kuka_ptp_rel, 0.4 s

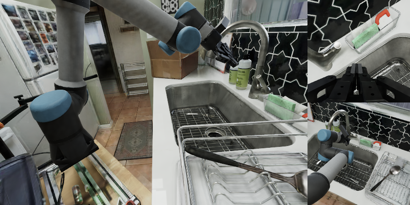R joints -215 -70 105 -165 -106 40, 606 -347 230, 35 -59 -73, -94 -24 -26, 1. Camera -40 -552 378, 60 68 -43, 70 -70 -12

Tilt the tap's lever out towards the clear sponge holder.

PTP_REL {A1 -1.74, A2 4.30, A3 -9.93, A4 13.24, A5 8.00, A6 13.78}
GRIP(0.0)
